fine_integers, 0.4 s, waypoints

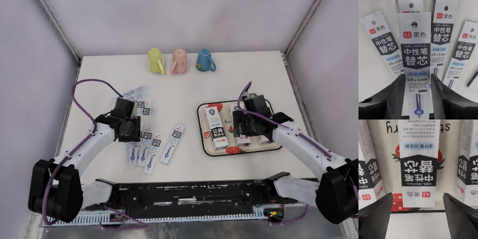R 244 -233 86, 48 2 -88, 4 -100 1, 72. L 235 228 70, 35 -8 -93, -6 -100 7, 34. Camera -115 39 907, 46 0 -89, -3 -100 -1
24404,-23276,8648,-30398,-702,-7727,7250,23460,22794,7048,30155,-655,5563,3397

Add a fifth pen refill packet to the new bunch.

24250,-23368,7204,-30406,-688,-7725,7256,24092,9927,7743,29842,-5183,5089,2878
